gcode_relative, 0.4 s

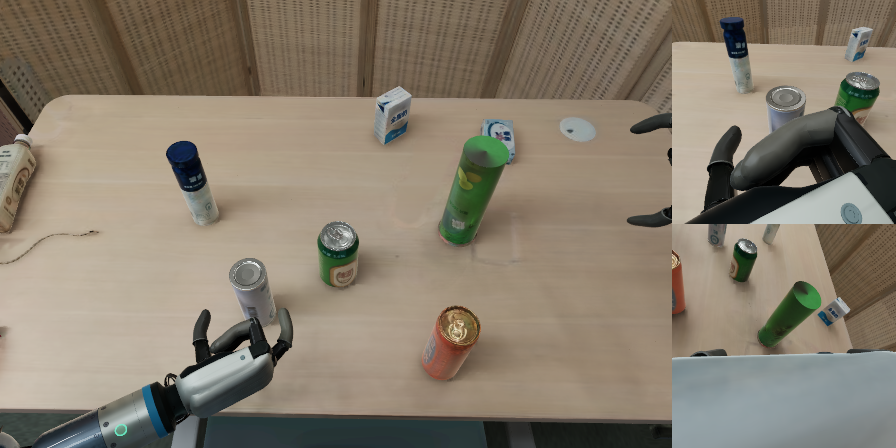R 398 -358 272, 37 73 -58, 89 -9 45, 104, tips -23 66 135, -33 160 136, -38 86 86, -49 82 73, -63 83 57. L 259 134 134, 92 7 -39, 8 -100 0, 89, tips -1 72 136, 8 154 141, 18 81 83, 34 79 73, 50 85 61. Camera 2 0 704, 58 2 -81, 3 -100 0

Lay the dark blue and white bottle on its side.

T2 G91 G1 X26.1 Y2.8 Z-15.5 A0.3 B-0.1 C-0.1 S73.5
T2 M100 (thumb) -0.3 6.4 -3.2
T2 M100 (index) 1.6 -7.1 1.5
